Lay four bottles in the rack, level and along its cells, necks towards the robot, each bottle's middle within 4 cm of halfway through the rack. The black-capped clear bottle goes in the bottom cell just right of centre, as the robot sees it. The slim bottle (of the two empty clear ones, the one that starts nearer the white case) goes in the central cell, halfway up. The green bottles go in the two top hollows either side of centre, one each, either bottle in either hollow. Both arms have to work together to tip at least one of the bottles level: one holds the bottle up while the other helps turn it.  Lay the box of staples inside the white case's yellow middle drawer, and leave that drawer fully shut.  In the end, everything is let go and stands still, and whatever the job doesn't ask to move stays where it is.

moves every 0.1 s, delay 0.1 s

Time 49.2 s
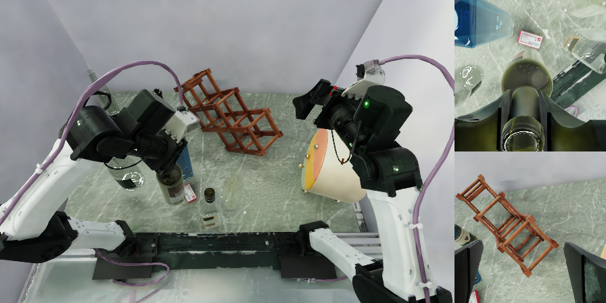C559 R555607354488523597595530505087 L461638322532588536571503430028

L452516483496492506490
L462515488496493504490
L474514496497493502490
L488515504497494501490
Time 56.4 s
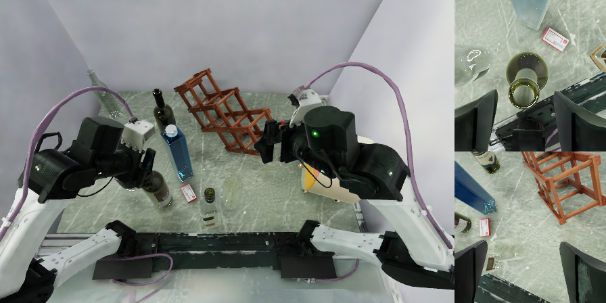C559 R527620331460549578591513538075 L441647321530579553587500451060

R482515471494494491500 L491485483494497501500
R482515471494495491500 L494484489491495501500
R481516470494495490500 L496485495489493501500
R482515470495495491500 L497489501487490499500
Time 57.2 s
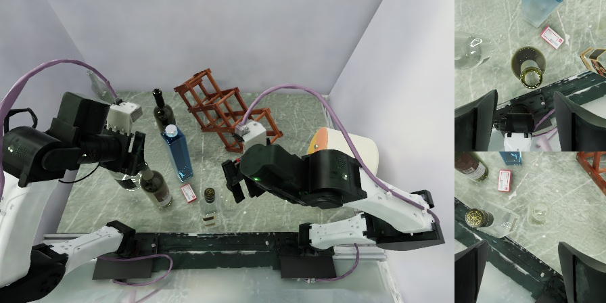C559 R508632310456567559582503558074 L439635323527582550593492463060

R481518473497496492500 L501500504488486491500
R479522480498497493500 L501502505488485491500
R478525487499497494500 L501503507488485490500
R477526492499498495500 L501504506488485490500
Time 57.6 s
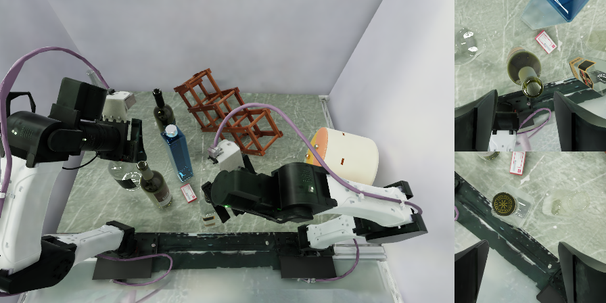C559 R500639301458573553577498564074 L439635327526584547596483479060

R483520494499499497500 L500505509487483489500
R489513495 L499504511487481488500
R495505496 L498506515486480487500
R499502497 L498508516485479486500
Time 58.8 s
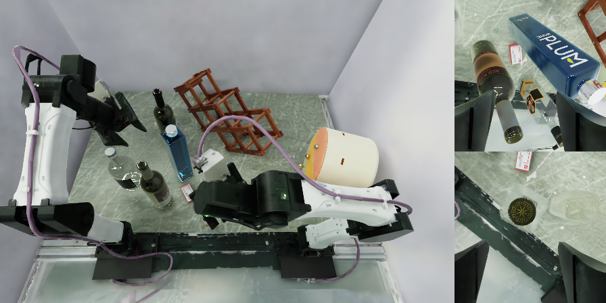C559 R495645299460576552576496565074 L432642347529589534577457546065

L497506523487478484500
L496506522487477484500
L496507522487477484505
L496506522487477484505
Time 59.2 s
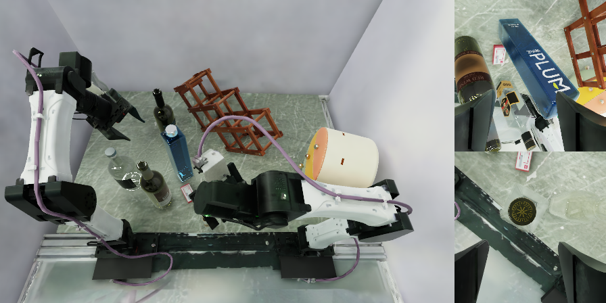C559 R495645299460576552576496565074 L429645355533589531559455566066

L496506522487477484500
L496506523487477484500
L497507522486477483500
L497507522486477483500
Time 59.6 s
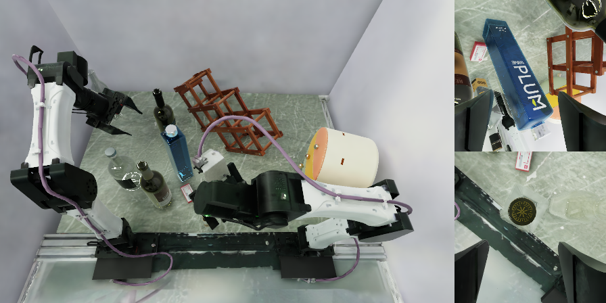C559 R495645299460576552576496565074 L426648363537588530537457582069

L497507522486477483500
L497506522486477483500
L498506523485477483500
L499506523485477483500
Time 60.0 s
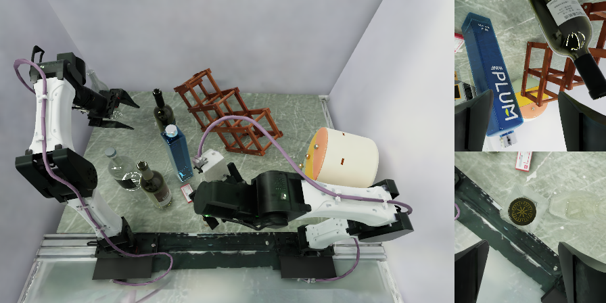C559 R495645299460576552576496565074 L423651371542586528513463592069

L501506523484477483500
L503507522484477482500
L506506524483477482500
L510506524483477482500
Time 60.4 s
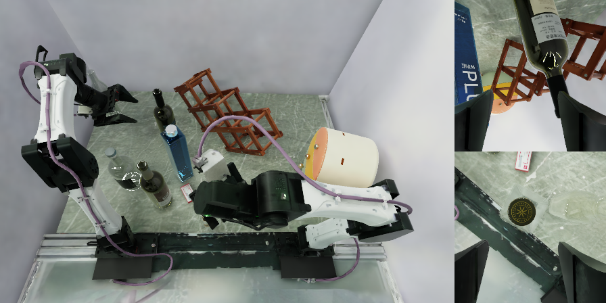C559 R495645300460575552576496565074 L422654379547584528489474596069

L509503517486483486500
L514502512488487488500
L517500508490491490500
L521500507491493491500
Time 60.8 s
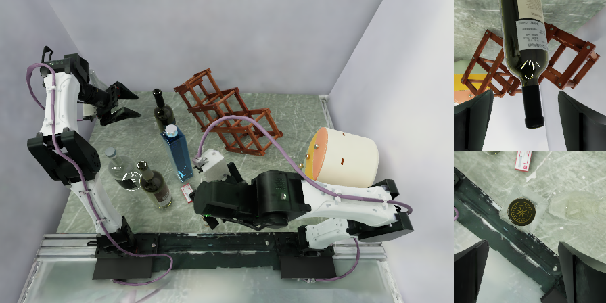C559 R495645300460575552576496565074 L422656386550582528471485595069

L522502506491494492500
L520503504492495493500
L517502503493496493500
L515502502493496494500
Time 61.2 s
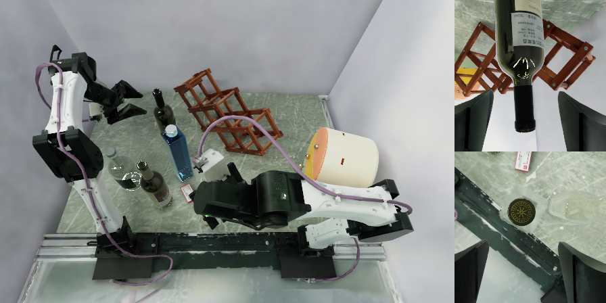C559 R495645300460575552576496565074 L426656389551581528466489593069

L515502502493497494500
L516503502493497494500
L514502501494498494500
L512501498494499495500
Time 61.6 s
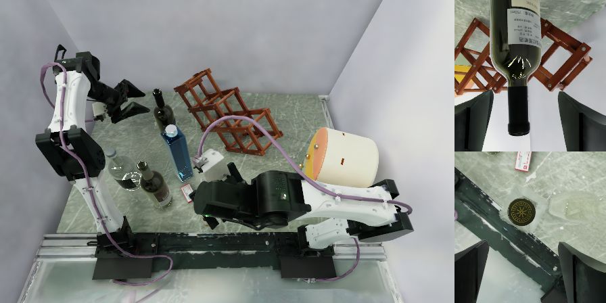C559 R495645300460575552576496565074 L428657391552581528463492592069

L510501496495499495500
L509501495495500496500
L509501494495500496500
L510501493494500496500
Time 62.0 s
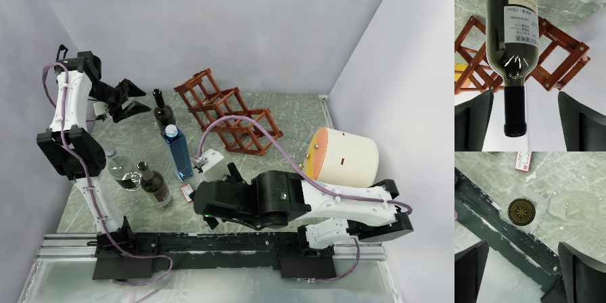C559 R495645300460575552576496565074 L428657392552580529461492592069

L509501494495500496500
L506501495496500497500
L503502495496500498500
L501503496497500499500
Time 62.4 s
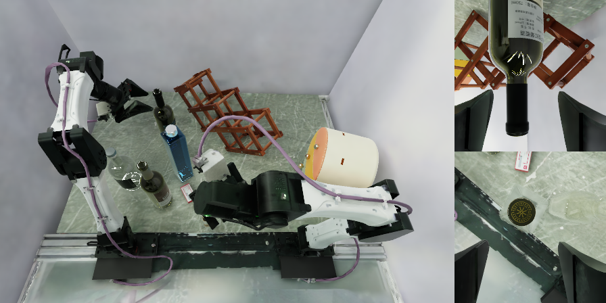C559 R495645300460575552576496565074 L430656392555579527461495592069

L500503497
hold
hold
hold
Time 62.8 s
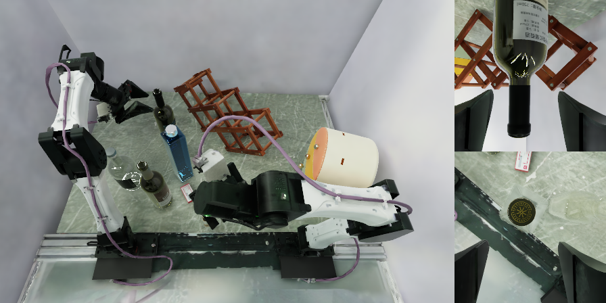C559 R495645300460575552576496565074 L431657391555579526461497592069

R495508505
R489517509
R484525514
R480528517
R477526519
R475524516499498503500
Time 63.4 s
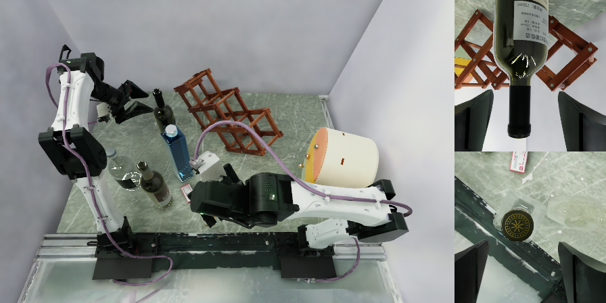C559 R493652303462576553576493564074 L431657391555579525461498592069

R477520512499498503500
R481514507498498503500
R486508504498498503500
R490505502498498502500
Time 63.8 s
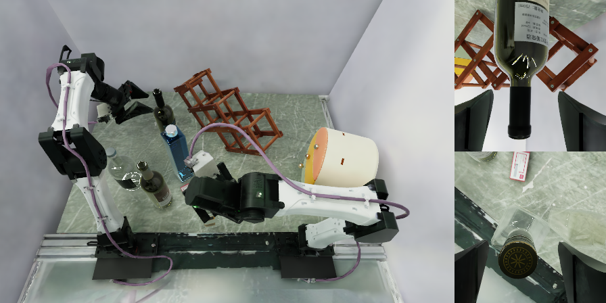C559 R489656306461575554576493564074 L431657391555579525461498592069

R492505502
R494506501
R494506502
R495506501498500501460
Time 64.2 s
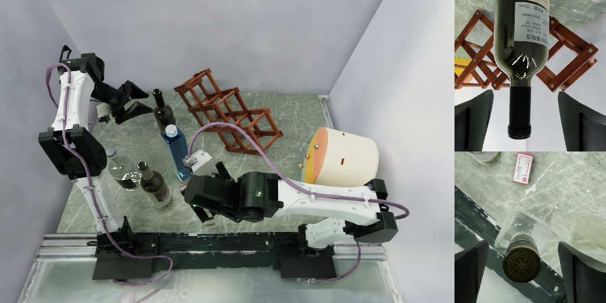C559 R488656306460575553576495565074 L431657391555579525461498592069

R497505500498500500460
R498502499499500500460
R499500500500500500464
R500499500500500500468
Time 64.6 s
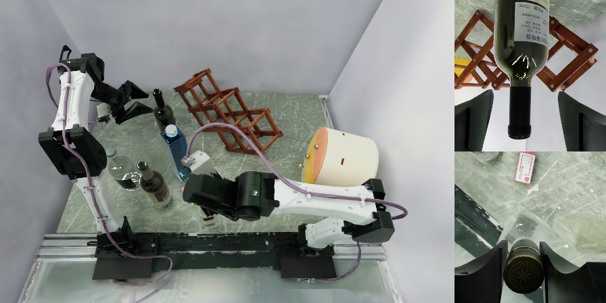C559 R487658307460576552575495566030 L431657391555579525461498592069

R500498500500500501471
R500498500500500501471
R500499500500500500471
R498485501501501503490
R495471502502501505490
R496472503501501505490
R496472503502501505490
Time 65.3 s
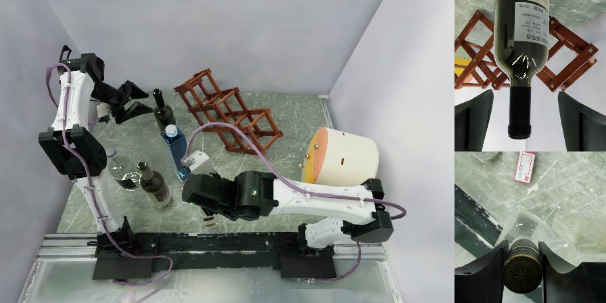C559 R487657306460576551575495566029 L431657391555579525461498592069

R497477503502501506490
R498480503502501506490
R497481503502501506490
R497480503502501506490
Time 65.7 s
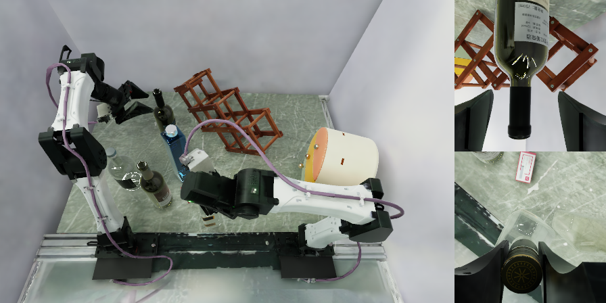C559 R487656306460577551575495566029 L431657391555579525461498592069

R497481503502501506490
R498484503502501505490
R499491503502501503490
R501494502502501502490
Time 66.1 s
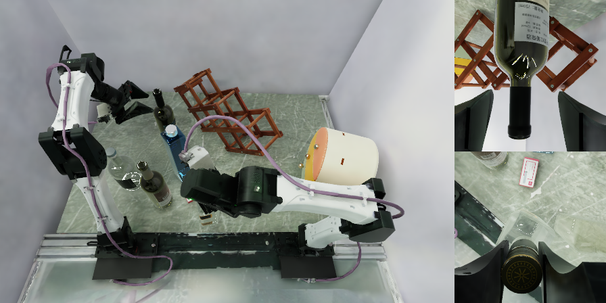C559 R485653307458575551575497566029 L431657391555579525461498592069

R501495502
R501495502
R501496502
R500497501
hold
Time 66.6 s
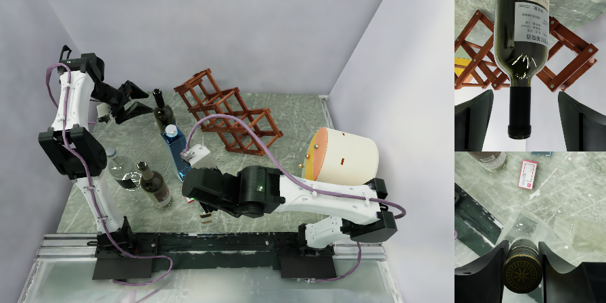C559 R486651307457574552576498565029 L431657391555579525461498592069

R498501500
R498501500
R498501499
R498501499
R498501499
R498501500
R498501500
R499501500
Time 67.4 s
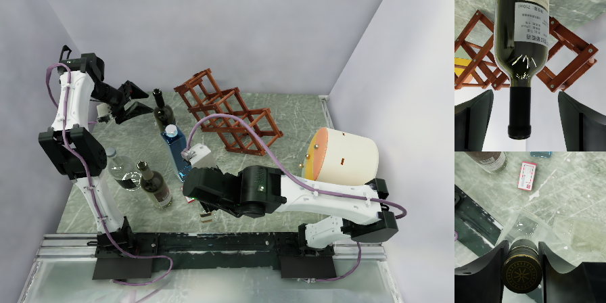C559 R486651307457573553576498565029 L431657391555580525461498592069

R499502499
R499502499
hold
R494495494498499500490
R489488488496497501490
R480476486497494501490
R475471484497491500490
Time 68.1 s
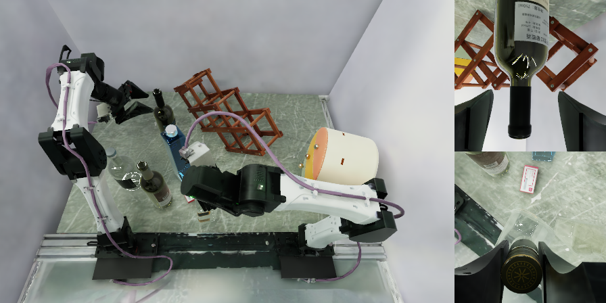C559 R484648307456572553576499565029 L431657391555580525461498592069

R468480488498490499490
R467494493498491497490
R470506498498493495490
R476511499498494494490
